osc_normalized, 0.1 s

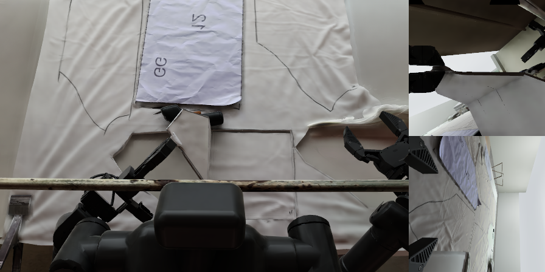R 376 -443 217, 89 38 -25, 40 -92 2, 108. L 285 80 231, 66 -72 23, 49 17 -86, 10. Camera 16 -15 1096, 32 0 -95, 1 -100 0

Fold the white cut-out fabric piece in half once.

[0.000, 0.000, 0.000, 0.000, 0.000, 0.000, -1.00, 0.002, -0.088, 0.003, 0.007, -0.028, -0.030, 0.86]
